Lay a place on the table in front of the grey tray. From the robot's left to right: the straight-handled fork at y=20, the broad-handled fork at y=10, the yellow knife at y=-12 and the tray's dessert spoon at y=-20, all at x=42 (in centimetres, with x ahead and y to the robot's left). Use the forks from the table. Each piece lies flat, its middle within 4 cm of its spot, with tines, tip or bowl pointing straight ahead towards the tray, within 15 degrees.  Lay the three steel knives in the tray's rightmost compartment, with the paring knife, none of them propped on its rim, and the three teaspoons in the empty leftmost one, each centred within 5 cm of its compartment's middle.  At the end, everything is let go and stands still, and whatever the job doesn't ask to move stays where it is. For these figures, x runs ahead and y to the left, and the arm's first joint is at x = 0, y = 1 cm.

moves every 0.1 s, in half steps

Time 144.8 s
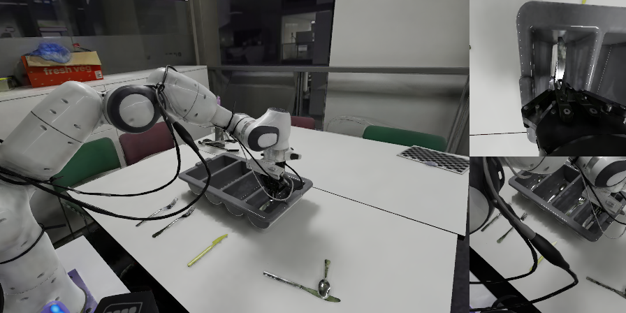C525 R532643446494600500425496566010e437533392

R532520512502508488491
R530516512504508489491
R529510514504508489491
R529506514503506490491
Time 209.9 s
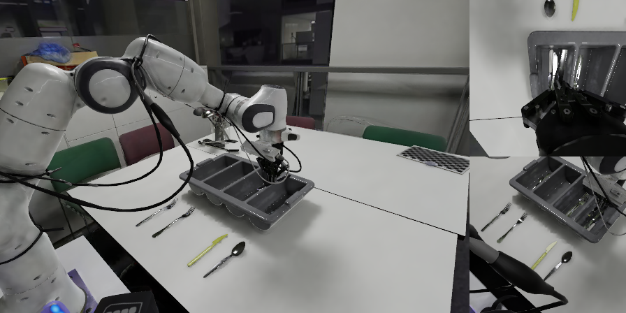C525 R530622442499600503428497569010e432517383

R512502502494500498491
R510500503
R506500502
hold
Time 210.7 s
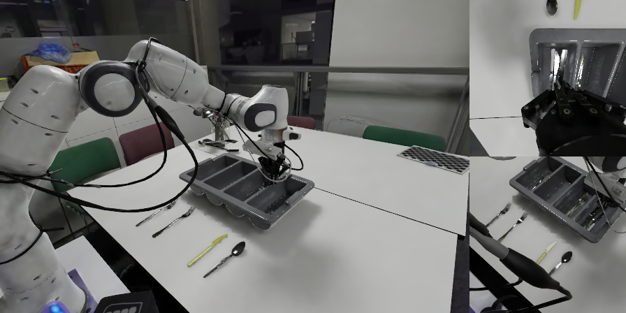C525 R532622442499600501428499569010e433519383

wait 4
R499522497
R497544497
R497568497
R501584498500502500491
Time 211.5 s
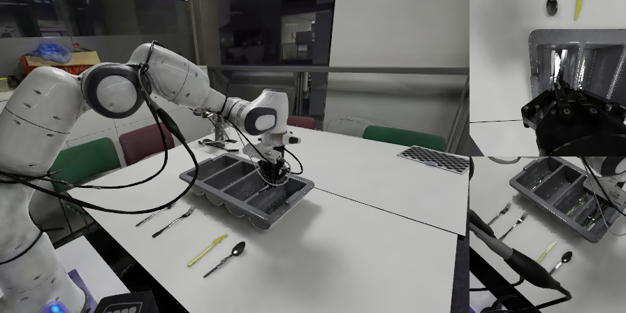C525 R531627441498600500428499570010e434521384

R504592501
R505586504
R507566504
R507554504504500495491
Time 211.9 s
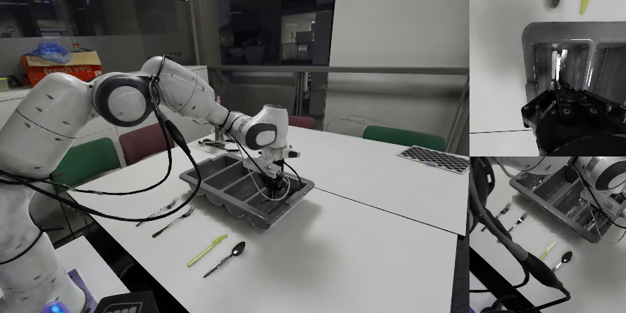C525 R531639441497600499429499570010e437526386

R509542505504500495491
R508538507504500495491
R507534504
R506530506
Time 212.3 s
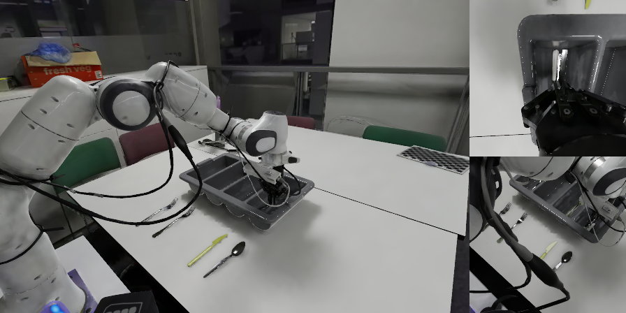C525 R531644441498600499428499570010e438528387

R507528504
R507526504
R507526504
R507526504
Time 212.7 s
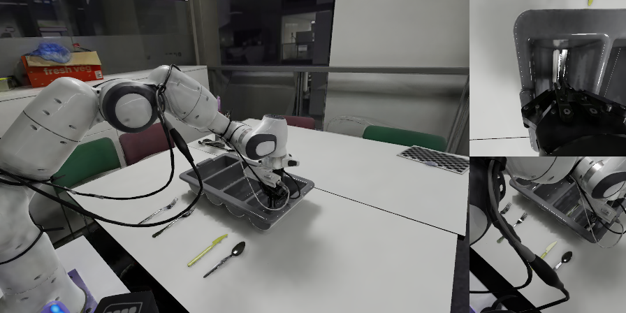C525 R531647441498600499428499570010e439529387

R507522504
R508516507
R508510507
R508508507
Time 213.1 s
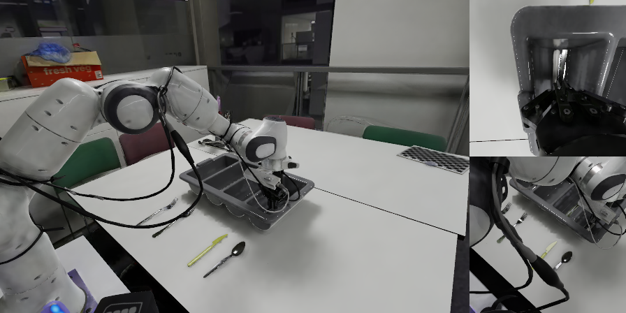C525 R531648441498600499428499570010e439530387

R508506507
R509506505
R507506504
R503506503
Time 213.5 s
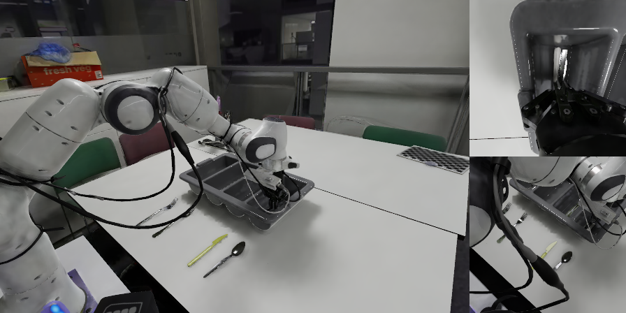C525 R532649441499600500428500570010e439531387

hold
hold
hold
hold
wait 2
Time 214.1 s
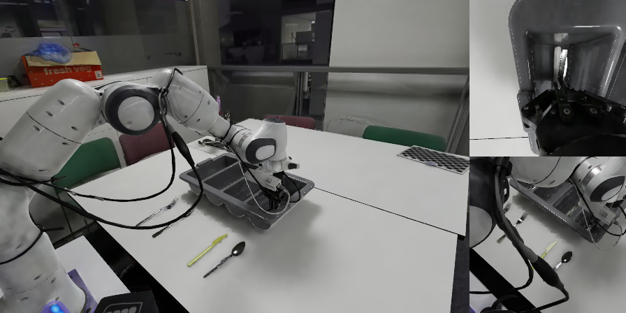C525 R532650441500600500429500570010e439531387

hold
hold
hold
hold
R498498499500500500514
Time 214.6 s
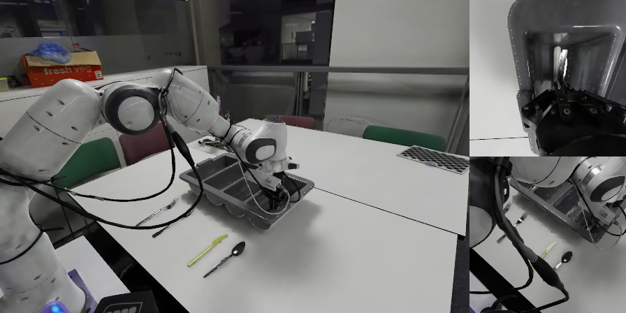C525 R532650441500600501429499570010e439531387

R498498499500500500512
R499498497500500500512
hold
R499466497
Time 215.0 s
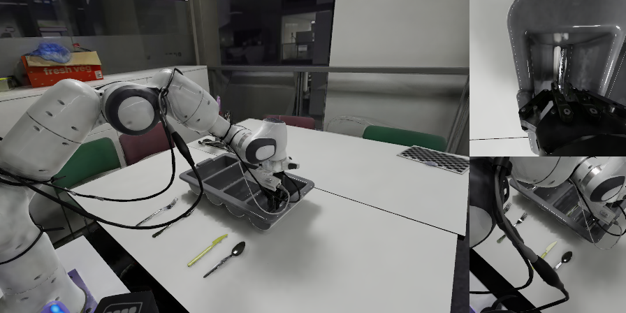C525 R532649442500600501429499570022e439530387

R499432497
R492390498
R481360494
R448364485
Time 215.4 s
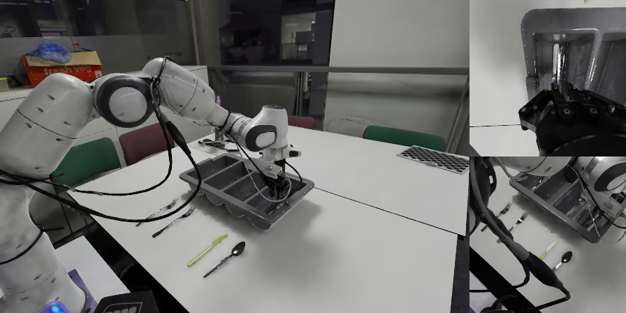C525 R534635443502600502429500570022e436524386

R418382480498498506500
R399414473496498507500
R392436471496498507500
R390448468496498507500
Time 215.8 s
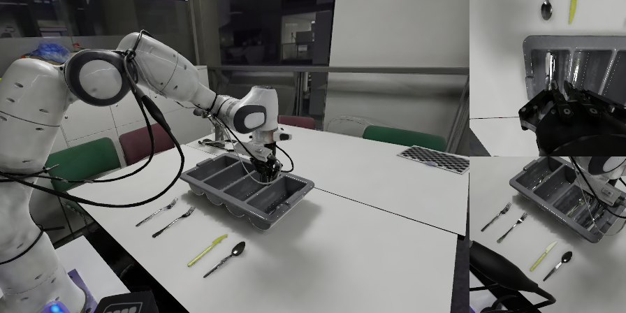C525 R524622442501600502427499569022e427512382

R394450470496500505500
R396450470
R399448473
R401446476498502499500
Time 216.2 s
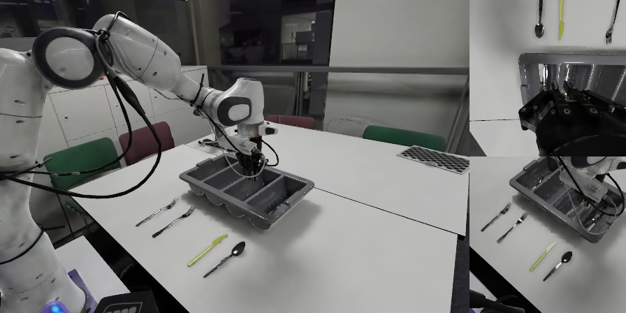C525 R511615439499600501426498568022e418503378

R402446477
R404446477500500500500
R407446476
R411448477
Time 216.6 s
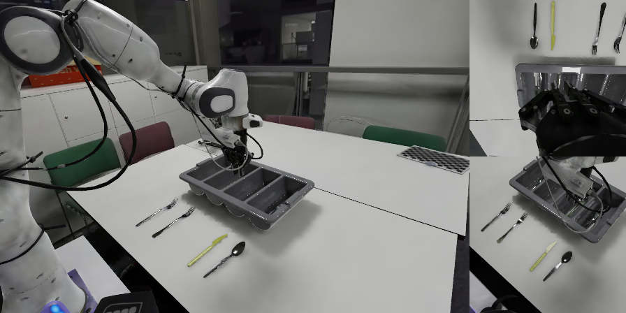C525 R498607437499600501426498567022e408496373

R412450480
R433464485
R456476488
R476488490
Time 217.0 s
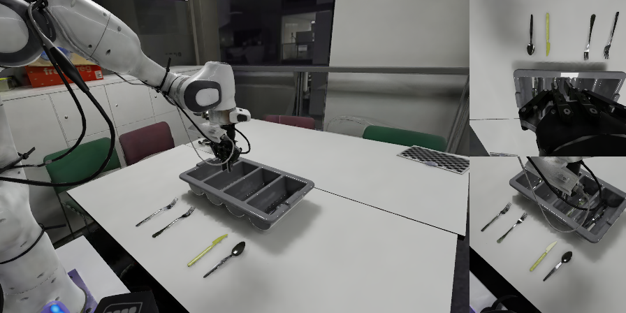C525 R490602436499600502426498567022e401491369

R487496494
R490498497
R494498498
R494496498
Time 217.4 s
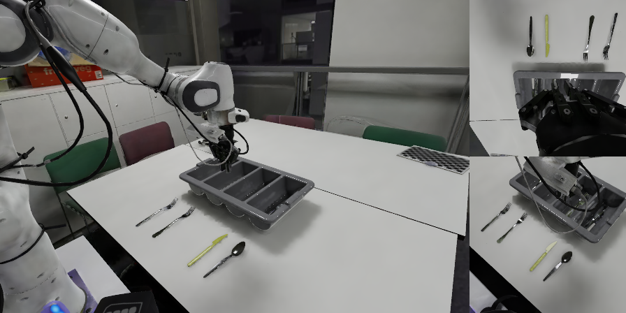C525 R489602436499600502426498567022e400491368

R497494497
R497496495
R500496494
R500498494
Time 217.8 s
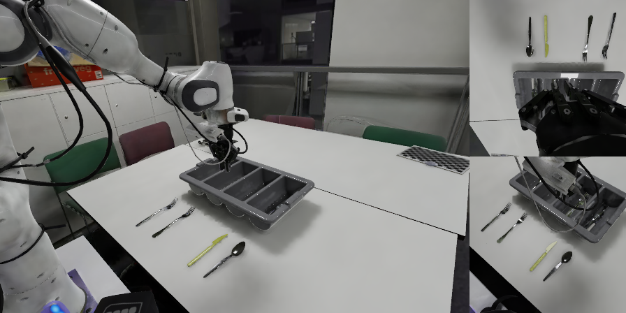C525 R489602436499600502427498568022e400491368

R502500494
R501500496
hold
hold
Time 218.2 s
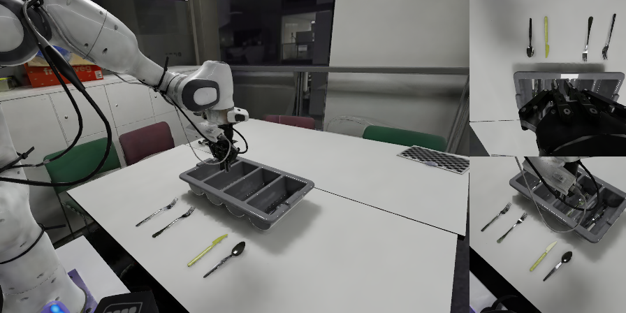C525 R489602435499600501427498568022e400491368

hold
hold
hold
hold
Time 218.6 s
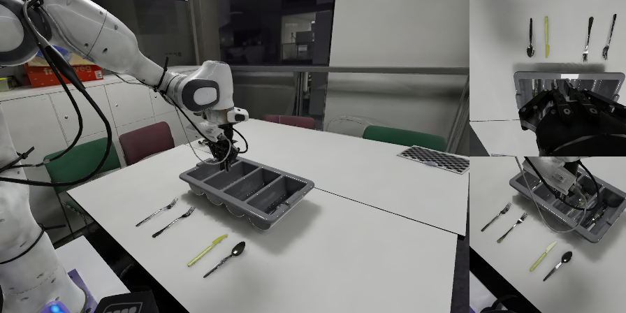C525 R489602435499600501426498568022e400491368

hold
hold
hold
hold
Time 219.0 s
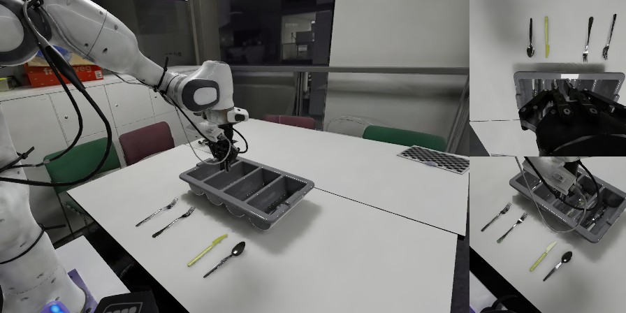C525 R489602435499600501426498568022e400491368

hold
hold
hold
hold
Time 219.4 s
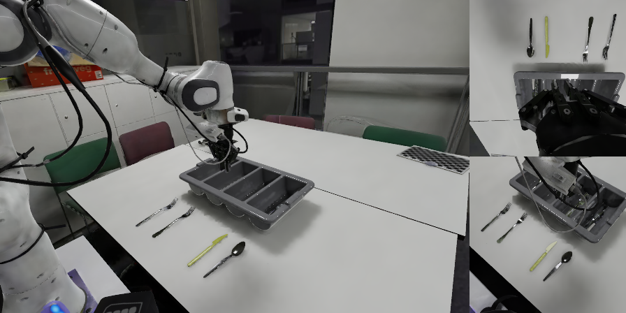C525 R489602435499600501426498568022e400491368

done
